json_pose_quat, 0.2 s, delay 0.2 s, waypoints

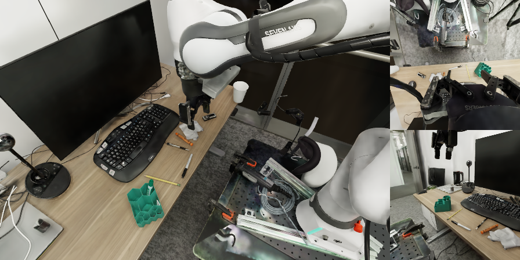R 467 58 362, -16 4 -99, -1 100 4, 88. Camera 235 444 837, 36 -55 -76, -84 -54 0
{"arm": {"position": [0.467, 0.058, 0.362], "rotation": [0.079, 0.009, -0.997, -0.021], "gripper": 0.088}}

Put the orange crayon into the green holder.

{"arm": {"position": [0.608, 0.010, 0.294], "rotation": [0.104, 0.006, -0.994, -0.015]}}
